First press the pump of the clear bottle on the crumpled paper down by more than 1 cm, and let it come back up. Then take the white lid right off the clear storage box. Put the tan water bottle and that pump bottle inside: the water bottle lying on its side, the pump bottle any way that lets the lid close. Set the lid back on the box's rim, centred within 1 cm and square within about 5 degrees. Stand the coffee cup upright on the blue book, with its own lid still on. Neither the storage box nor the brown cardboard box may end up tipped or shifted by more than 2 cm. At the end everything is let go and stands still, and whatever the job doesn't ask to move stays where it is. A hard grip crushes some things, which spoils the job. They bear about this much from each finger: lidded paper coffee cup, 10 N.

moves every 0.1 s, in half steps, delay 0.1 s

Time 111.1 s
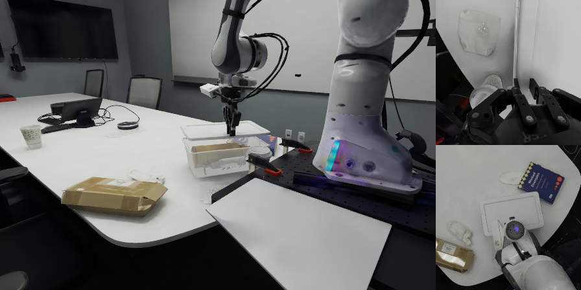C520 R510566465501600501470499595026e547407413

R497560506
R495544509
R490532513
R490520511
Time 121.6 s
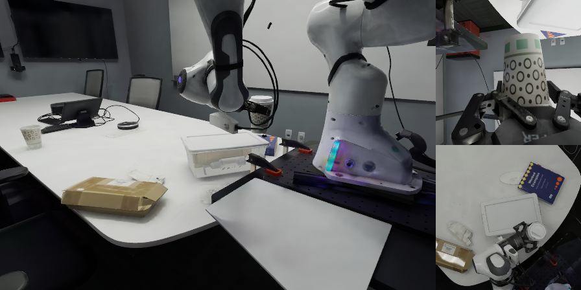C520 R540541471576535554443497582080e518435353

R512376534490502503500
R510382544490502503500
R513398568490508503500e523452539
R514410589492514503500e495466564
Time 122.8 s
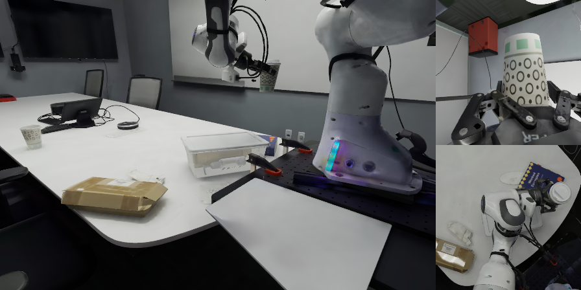C520 R555513513588539528470498595080e513429390

R490620593494518497500
R487634581495514495500
R486644573495512495500
R489648569497512496500
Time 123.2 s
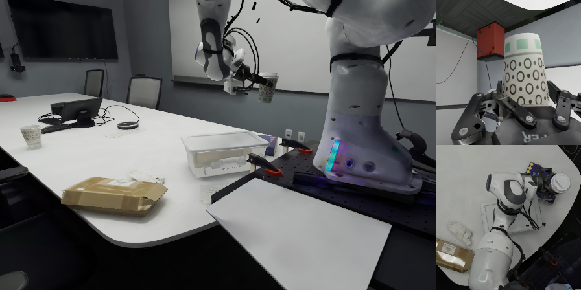C520 R557528526590540519480498598080e508441409

R489650569496512497500
R491652569498512500500e506636608
R491652567498512500500
R491652565498512502500
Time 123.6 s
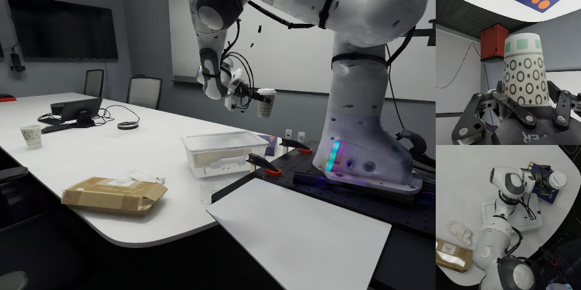C520 R558546535591538514486499599080e506458423

R489642553497510504500
R486634541497508504500
R483620524497504504500
R478608511
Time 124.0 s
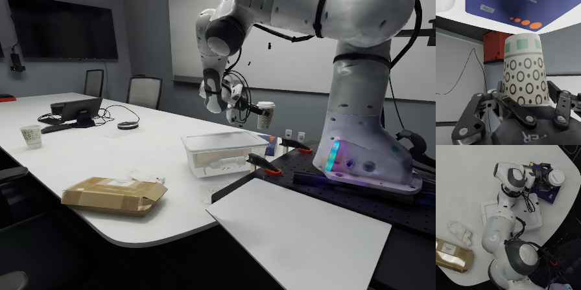C520 R560563542592538510490499600080e510472435

R477588503
R478574497
R480560495495502505500e519532523
R482554496495504505500e519522523
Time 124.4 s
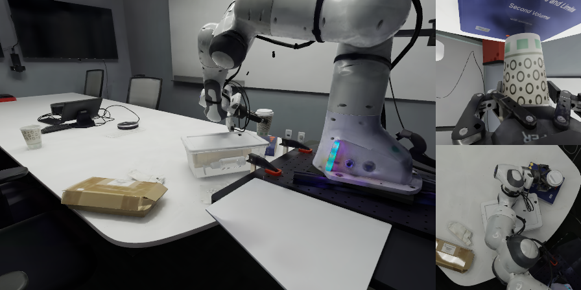C520 R560571544593537510490499599080e512480438

R486544496495504505500
R490536501
R490532499
R488532496
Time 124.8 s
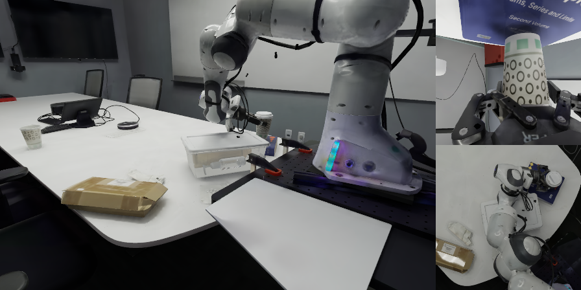C520 R559574544592538508492499600080e513481440

R489536494496498501508
R489542492496498501508
R489546492496498501506e512516514
R491548493e514516516
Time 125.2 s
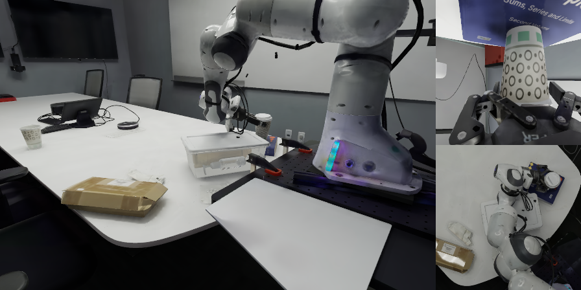C520 R559575544592538508492499600089e514481440

R491544495
R491536495
R491530495
R489528494
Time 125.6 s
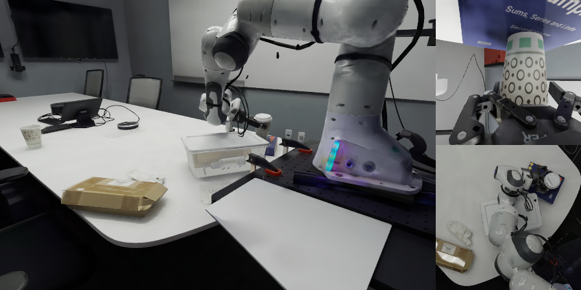C520 R559577543592537509491499600089e514482441

R489528494
R489528492
R491524495
R496516497
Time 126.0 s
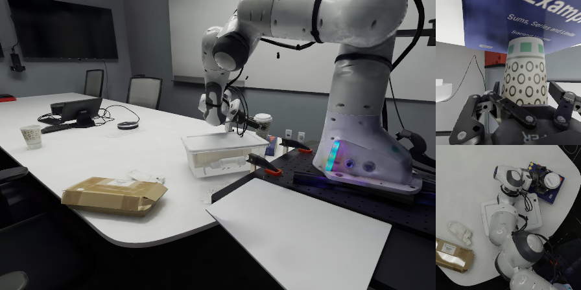C520 R558579543592539508491500600089e515482441

R498510500
R500504502
hold
hold
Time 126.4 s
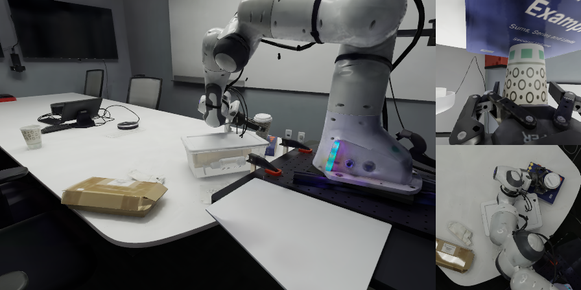C520 R558581543592539508491501600089e515483442

hold
hold
R484498498
R468498496
R436488493
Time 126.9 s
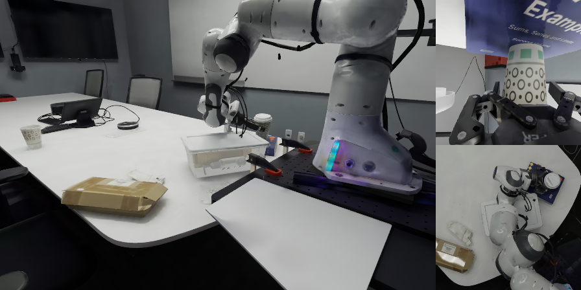C520 R557581543592539508491501600089e515484442

R410478492
R390464489
R379458488
R399466488
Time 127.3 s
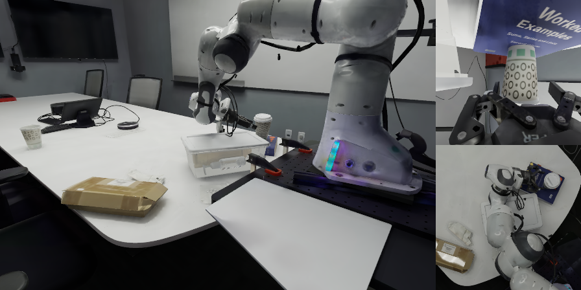C520 R545576542592538508491500600089e515484441

R423478490e503510504
R458496494e507510507
R484506498
R498508502
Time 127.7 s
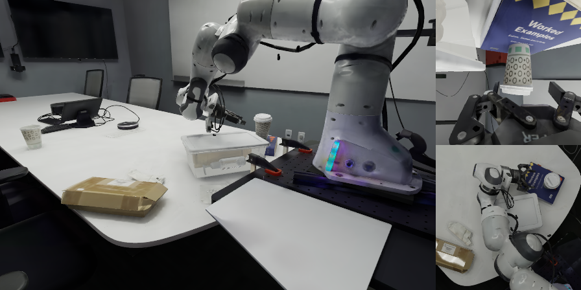C520 R533571540592538508491500600089e514485441

R502508502
R500508502
R496506499
R496506497
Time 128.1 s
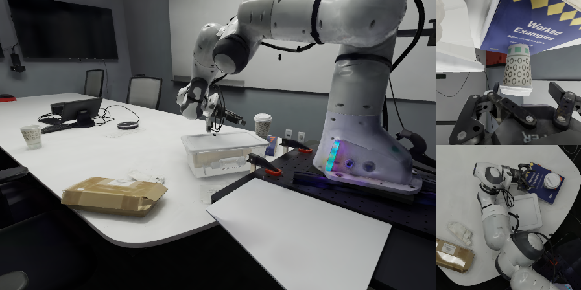C520 R533572541592539508491500600089e515485441

R496502497
R498500500
hold
hold
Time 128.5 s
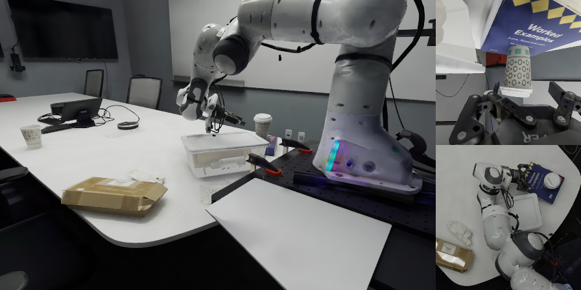C520 R533572541592539508491501600089e515486442

hold
hold
hold
hold
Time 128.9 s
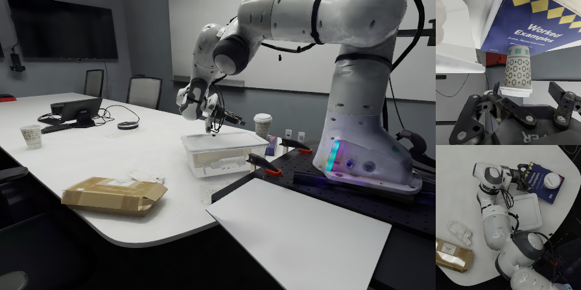C520 R533572541592539508491501600089e515486442

hold
hold
hold
hold
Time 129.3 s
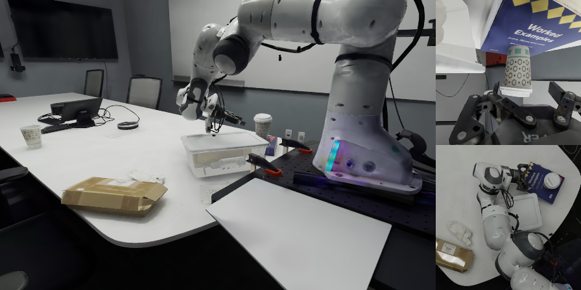C520 R533572541592539508491501600089e515486442

hold
hold
hold
hold
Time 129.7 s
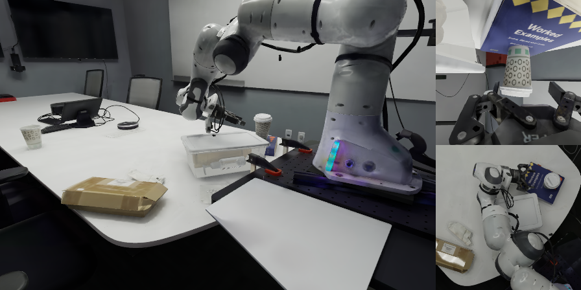C520 R533572541592539508491501600089e515486442

done
